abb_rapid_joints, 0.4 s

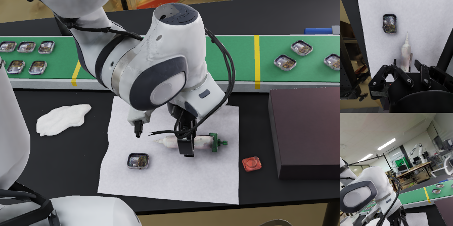R joints 11 20 -21 -149 34 166 49, 401 -122 21, 0 0 -100, 100 -3 0, 67. Camera -123 -204 748, 63 14 -76, 9 -99 -11
MoveAbsJ [11.3,20.0,-21.4,-149.2,34.2,165.8,49.0], vmax, fine, tool0;
g_MoveTo 66.7;

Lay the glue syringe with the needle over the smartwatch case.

MoveAbsJ [11.3,19.7,-21.4,-149.6,34.2,165.8,49.0], vmax, fine, tool0;
g_MoveTo 66.8;
